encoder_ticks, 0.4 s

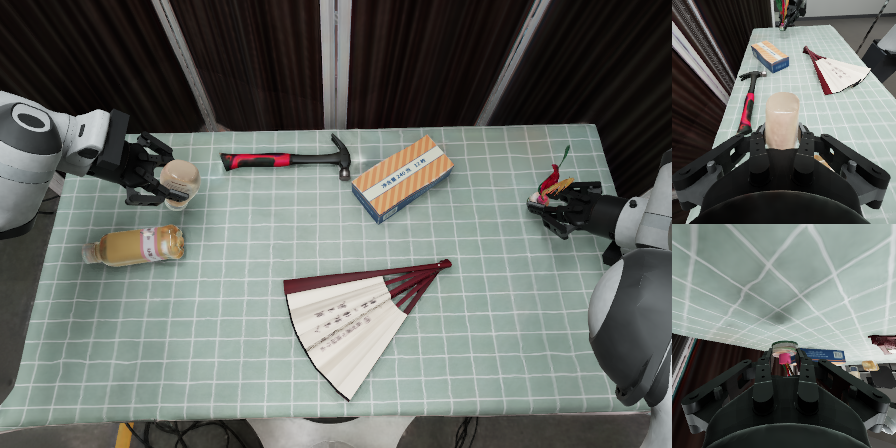R joints -7 36 -24 -115 88 116 -8, 600 -404 66, 52 61 -59, -77 64 -1, 33. L joints 44 31 -29 -111 -35 120 85, 583 286 129, 3 -72 -69, -100 -2 -3, 43. Camera 186 -14 890, 39 1 -92, 3 -100 0
1973,2454,1775,737,3048,3365,1957,33,2553,2401,1719,789,1647,3409,3015,43

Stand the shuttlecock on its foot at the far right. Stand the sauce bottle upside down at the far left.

1958,2525,1793,848,3147,3444,2058,0,2624,2571,1726,984,1619,3208,3039,4
